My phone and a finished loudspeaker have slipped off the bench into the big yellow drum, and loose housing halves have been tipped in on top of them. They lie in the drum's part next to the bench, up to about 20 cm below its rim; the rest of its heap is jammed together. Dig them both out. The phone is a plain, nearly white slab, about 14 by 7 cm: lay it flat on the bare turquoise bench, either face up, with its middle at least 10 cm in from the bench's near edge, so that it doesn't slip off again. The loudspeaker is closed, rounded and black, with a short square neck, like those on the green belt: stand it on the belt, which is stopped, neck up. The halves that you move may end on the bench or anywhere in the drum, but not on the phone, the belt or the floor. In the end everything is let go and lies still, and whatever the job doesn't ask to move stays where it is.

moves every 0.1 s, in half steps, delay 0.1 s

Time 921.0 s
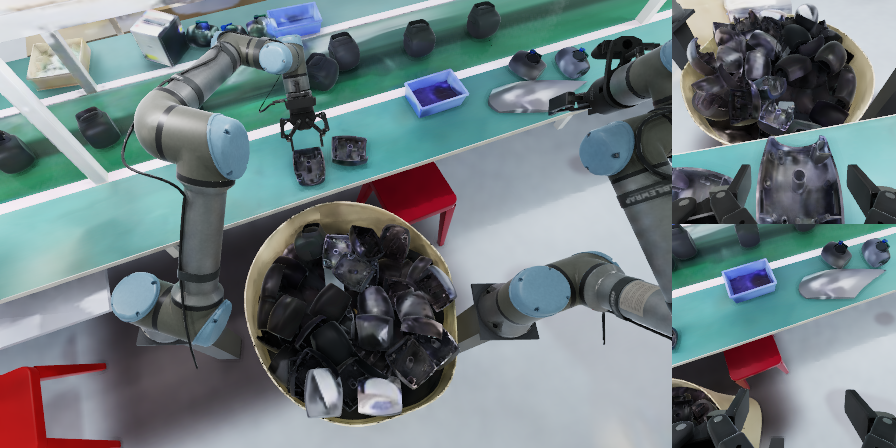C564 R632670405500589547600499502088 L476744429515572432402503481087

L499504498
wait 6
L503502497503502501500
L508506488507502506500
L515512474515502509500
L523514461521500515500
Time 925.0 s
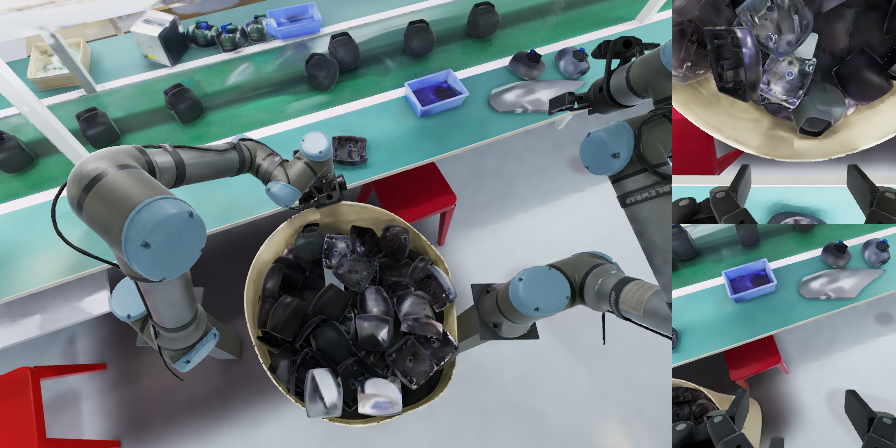C564 R632670405500589547600499502088 L488761393502600506406504467087

L497590508516510498500
L493592503518512497500
L488590496518510497500
L484584492520512496500
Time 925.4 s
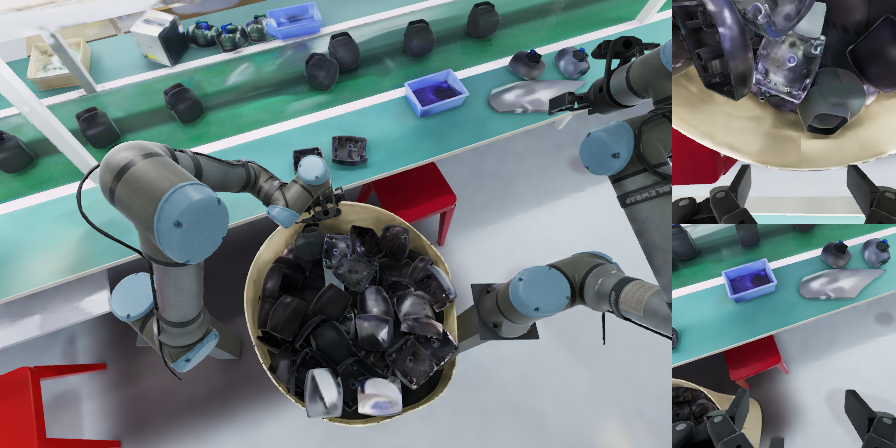C564 R632670405500589547600499502088 L488776395505598517404510473087

L480578487520510496500
L475570480521512498500
L471560477518510497500
L468550474519510499500
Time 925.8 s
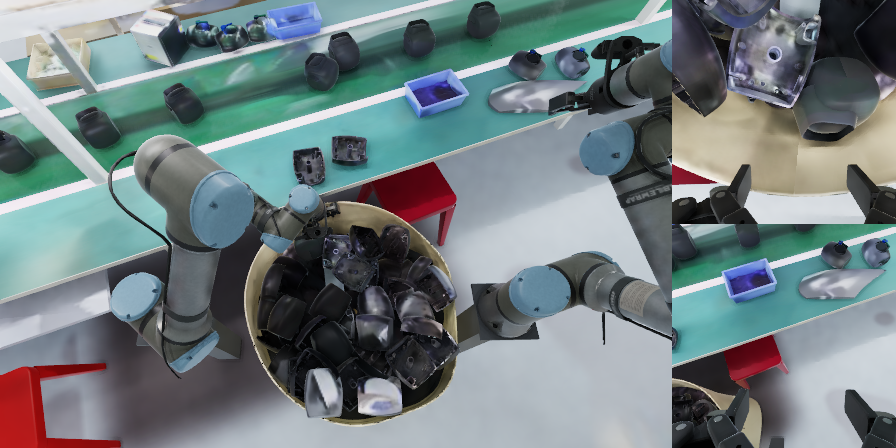C564 R632670405500589547600499502088 L484789393510595529403515481087

L468542474516508498500
L467532472517508500500
L470524473514508498500
L472518475513506499500
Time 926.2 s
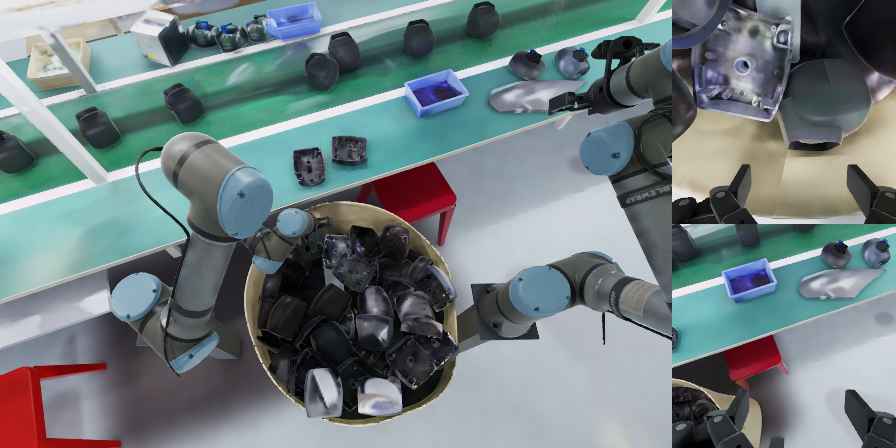C564 R632670405500589547600499502088 L478796388513591540402519489087

L477512479508504499500
L482508483506502500500
L488504487
L493504494
